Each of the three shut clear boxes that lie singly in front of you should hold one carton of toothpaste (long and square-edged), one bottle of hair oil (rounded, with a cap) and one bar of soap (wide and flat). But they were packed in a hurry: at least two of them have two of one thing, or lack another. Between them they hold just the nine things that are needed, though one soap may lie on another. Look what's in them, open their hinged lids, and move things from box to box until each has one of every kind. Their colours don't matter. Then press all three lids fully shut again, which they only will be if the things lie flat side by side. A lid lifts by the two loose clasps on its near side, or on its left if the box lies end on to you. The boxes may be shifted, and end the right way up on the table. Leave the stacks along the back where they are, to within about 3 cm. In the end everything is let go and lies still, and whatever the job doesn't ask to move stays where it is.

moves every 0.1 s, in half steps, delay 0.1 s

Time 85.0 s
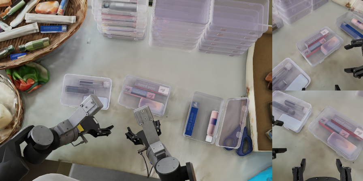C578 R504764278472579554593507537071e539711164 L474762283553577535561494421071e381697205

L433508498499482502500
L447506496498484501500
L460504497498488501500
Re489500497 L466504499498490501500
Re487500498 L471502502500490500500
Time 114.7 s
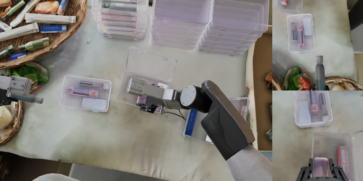C578 R504768300446583515526500597037e581696224 L411740297526596495482500402022e360629243

R515526485496502493489e498506492
R513512488496502493489
R513500488496502493490
R514484490
R509468493
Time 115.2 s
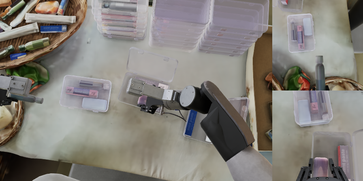C578 R505768299448584514527501596037e582696223 L411740297526596495482500402022e360629243

R502456501
R501450504
R503470503
R501488504
hold
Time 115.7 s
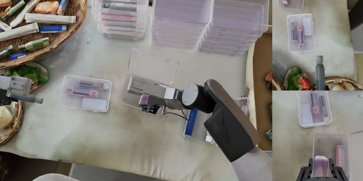C578 R506760298449585514527501596037e584694223 L411740297526596495482500402022e360629243

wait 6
R504508505
R505516511
R503520512
R500520506
R499518502
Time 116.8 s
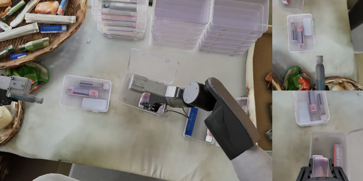C578 R507762300449585514528501596037e583694224 L411740297526596495482500402022e360629243

R498514501
R498514499
R498516499
R497514497
R497510497500500500490
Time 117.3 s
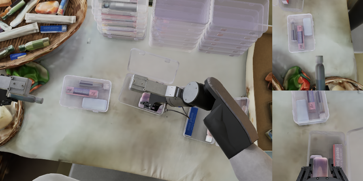C578 R507765301449585514528500596031e583695224 L411740297526596495482500402022e360629243

R497508497
R499506498500500500516
R500506500500500500516
R500506500498500501511
hold
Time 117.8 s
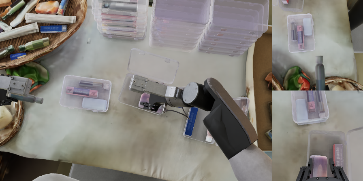C578 R507766301449585515528500596040e582695224 L411740297526596495482500402022e360629243

hold
hold
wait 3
R498508501
R496516501
R498522501
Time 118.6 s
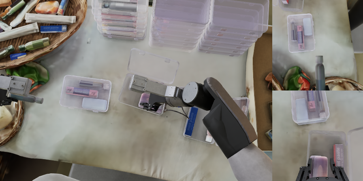C578 R507767301449585514528501596041e582695224 L411740297526596495482500402022e360629243

R500524500
R500520500
R499514498
R499506498500500500482
R501504498500500500482
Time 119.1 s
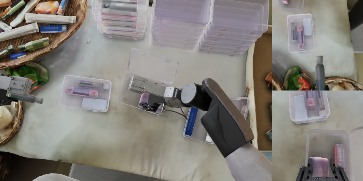C578 R506771302449585514528501596040e580696225 L411740297526596495482500402022e360629243

R502502499502500499486
R502502499500500500487
R502502499500500500487
hold
hold
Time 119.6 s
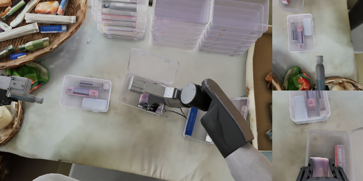C578 R506771302448584514527501596038e580696224 L411740297526596495482500402022e360629243

R502492499
R502482499
R502462501
R499444504
R500442508
R500450506
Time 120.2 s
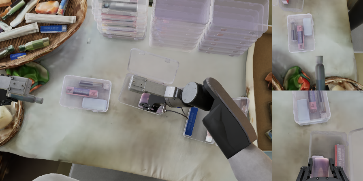C578 R506764300449585513528502596038e582695224 L411740297526596495482500402022e360629243

R502470506
R500486506
R501494504
R501494504
R501494504
R499494504
R499494502
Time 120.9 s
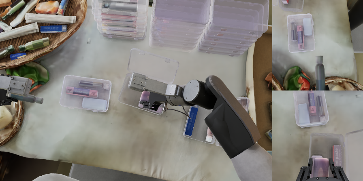C578 R507760301449585514527501596038e584693224 L411740297526596495482500402022e360629243

hold
hold
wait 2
R512500497500510500490 L528508504
R521500492500518500490 L557514509500502500490
R519504488500516500490 L558512506
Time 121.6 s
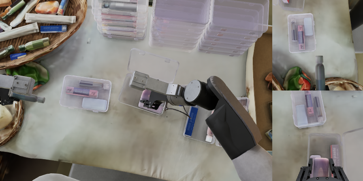C578 R508759302449585517532500595038e584693223 L414742297525597495482500402022e360632244

R517506487498516501490 L560512508501504498490
R521504486498522501490 L565514510
R526504482500524500490 L579514508501504496490
R515504485500514500490 L552508508
R515504485498514501490 L552508508499504498490
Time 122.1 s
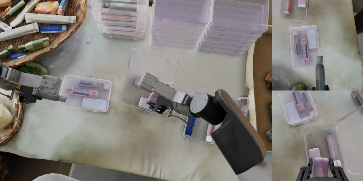C578 R514759299453585526548500588038e586695214 L429745299526597495479500402022e360650249

R519502488498520501490 L560512512
R527504484498524501490 L581514512
R515504485498514501490 L551508510501502498490
R515506485498514501490 L550510507
R519504488500520500490 L557514511500502500490
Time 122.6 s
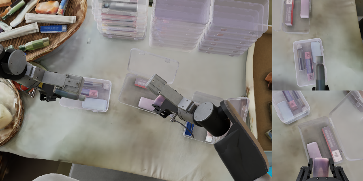C578 R519759297458585532561500579038e587696207 L443748301525597494477500403022e365667255

R524504483500524500490 L577516507499504498490
R512504484498514501490 L550510508
R514506484498514501490 L550510507e528518532
R521502488500520500490 L557516511500502500490e537520541
R524504483498524501490 L572516511
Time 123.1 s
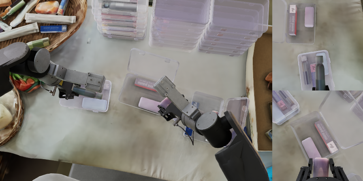C578 R524759295464585540574500567038e585698199 L457752303525597494475500403022e373677262

R513504486499514502490 L545510510
R509504487499514502490 L546510508500502500490
R518502489500520500490 L557516511500504500490e543510540
R518502484501524502490 L573516508e553510547
R508504485499514502490 L542510509
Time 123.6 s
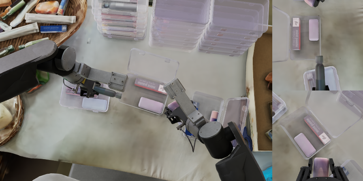C578 R530759293472585545585499553038e582701191 L472755305526596493473500404022e383683271

R510506485499514502490e494502479 L544510508
R518502489501522502490e488504474 L557516511501502502490
R525504485498524501490 L572518511e562508541
R511504487498514501490 L545510506e538494531
R513502488499518502490 L543510511500504500490
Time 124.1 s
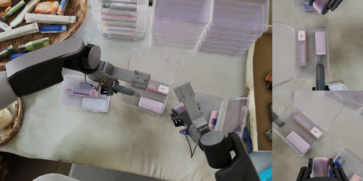C578 R535759291480585549592500538038e578703184 L485759307525596493471500404022e395686278

R525502485501528502490 L558516513
R518502484501522502490 L554514507
R519504480499524502490e473508472 L524506504
R532502482498534501490e464512469 L503502503e503486512
R536504479499538502490 L497502503e499482511
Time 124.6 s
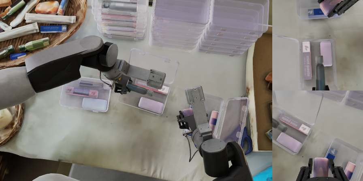C578 R543759288491585553599499517038e571706177 L495761309526596492469500405022e404687283

R531504479499536502490 L493502504
R518504482499522502490 L496502501
R511502487501518504490e483502484
R519502488501520502490e486500487
R519504488498518501490
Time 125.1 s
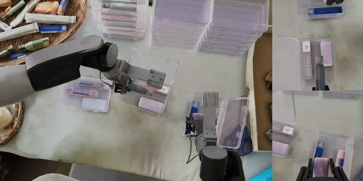C578 R550759284504584553600500492038e561709171 L495761309525596492469500405022e404685284

R512502492500516500490 Le500486508
R508502491501514502490 Le498486509
R508502491501512502490e507494494 L497500505
R510502493500512500490e516492498
R512502492499508498490
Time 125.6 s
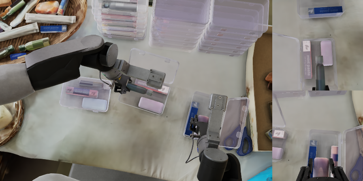C578 R554759282511584552598501479038e557710169 L495761309525597492469500405022e404684285

R507502494500508500490
R505502495498506501490
Re506498500
Re511496501
hold
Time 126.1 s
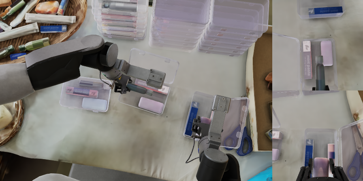C578 R556759281513585551597501474038e557709169 L495761309525596492470500405022e404683285

hold
hold
hold
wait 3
R507506523 L505514505
R514510548 L511528509
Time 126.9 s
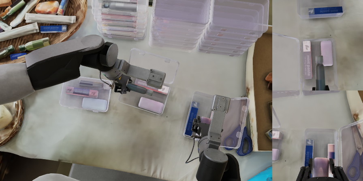C578 R556760282513585551597500474038e558710170 L495761310525596492470500405022e404684285

R517512566502502499490 L507528504
R517512572e526512569 L502522499
R512510555e534502555 L500514500
R517512543 L499516498
R513522540499502498490 L501520498
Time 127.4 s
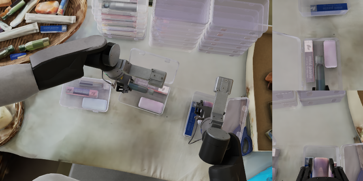C578 R559762295514585552596501473038e562712182 L496766311525596492470500405022e406685285

R509522524 L498524499
R501516510e524490510 L496524499
R499520502e528488502 L494524500
R506522498 L496524499
R502522501 L498522499
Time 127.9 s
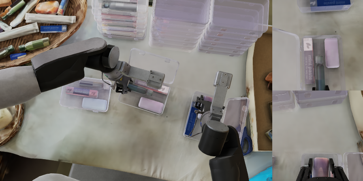C578 R560768300514585551596500472038e566712188 L495772311525596492470500405022e407687284

R503524503 L499522498
R504524505 L499514498
R503524503 L499510496
R502520501 L499504498501502502514
R502518499 L501502498501502502505
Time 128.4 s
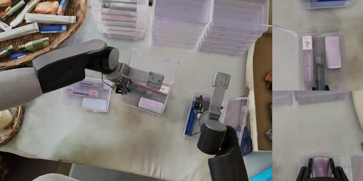C578 R560774301514585551596500473038e567711189 L495775311525596492470500405023e407688283

R502514499 L502488499
R502508499 L500474500
R502502499500500500514 L500448500
R502502499500500500510 L501432502
R502490499500500500507 L516426499505500496500
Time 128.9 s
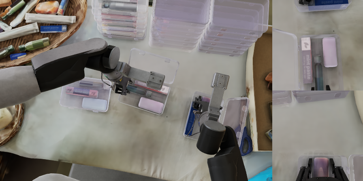C578 R560776301514585551596500473044e567711189 L495769310524597492469500405027e406686284

R502480499 L527428494509498495500
R502478499 L528442490507498496500
R502460499 L537446490509498495500
R501440498 L544446485512498497500
R497434482502502499483e506494486 L532462487508500498500
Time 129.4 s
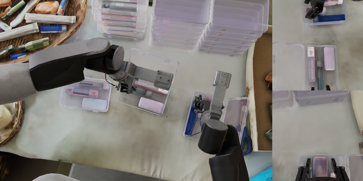C578 R561769301515585551596500473047e567711188 L501754309526596499472507404027e406683286

R491440463499502498483e507492473 L513486494
R493458462497500497489 L501498502
R492468459497502497500
R490476451497504497500
R486480452498502499500e510486470
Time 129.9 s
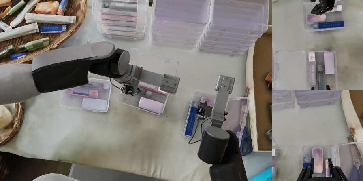C578 R560757292518585550596496471031e567710183 L504751307527596501471509405027e407682287

R489484462498502499500e521484479
R498488470496500495500
R493492475
R493494477
R496494480498500499500
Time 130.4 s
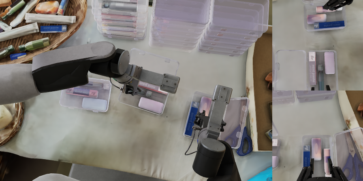C578 R557753285520585548595494470031e568708178 L504751307527596501472509405027e407682287

R499494484e513492496
R497494488e516490498
R499494488498500499500
R496496487
R495498489
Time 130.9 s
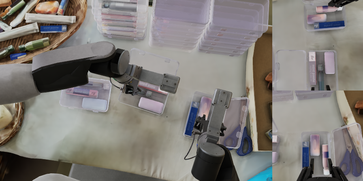C578 R557751281522586547595493469031e570707177 L504751307527596501472509405027e407682287

R498500492
Re509494502
Re509496504
hold
hold
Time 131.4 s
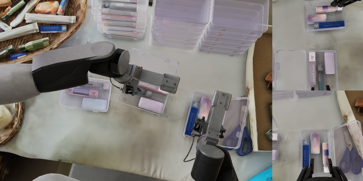C578 R557751280521586546595493469031e570706176 L504751307527596501472509405027e407682287

hold
L515476515504500499500
L529454527507498496500
L526458526507498496500
L520476540508498498500
L523486558510496497500
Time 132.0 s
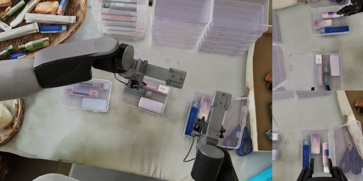C578 R557751280521586546595493469031e570706176 L508744312529596505473514405027e410680289

L526484568510496497500
Re512494507 L524488570510498497500
Re514494506 L523494573510498497500
L520498563508496498500
R517478516507504494500 L511518538
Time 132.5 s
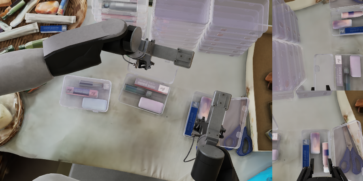C578 R557751280521586546595493469031e572705176 L514741328531594514475522406027e417678292

R532458530514506490500 L506538519
R527462528512504492500 L500538506
R542470515508504491500 L500536500
R562472507507506490500 L500540500
R568472504507508490500 L497544497
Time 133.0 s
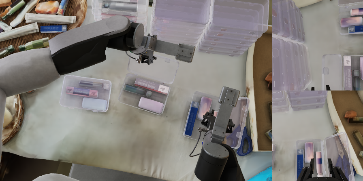C578 R564744285529580552593489465031e574704177 L516748333532594516476524406027e419680291

R568484491501508489500 L489518470
R572492482497506490500 L482492445
R567496481498506492500 L480482439
R548520484496506495500 L477488436498502501500
R528542490 L476490430494502502500
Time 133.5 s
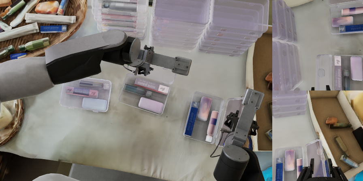C578 R581740283538577551590482460031e579698173 L513748323531594515476523406027e415683289

R512536492 L485494454494502502500
R504538493e491504492 L485502454492504502500
R499546498e486508494 L479508440488502503500
R496542495 L483510447490502503500
R470512502 L484522451490504503500
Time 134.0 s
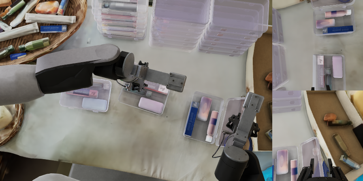C578 R583749282539577550589481460031e578699172 L508747310530595509474517405027e409683287

R446490513 L479532441489504505500
R449488519 L482528451491502505500
R445490520504496505500e461534515 L483536457488502503500e493522481
R437488520504496505500e453536518 L483550455487504504500
R446492515502498508500 L486540466490502503500
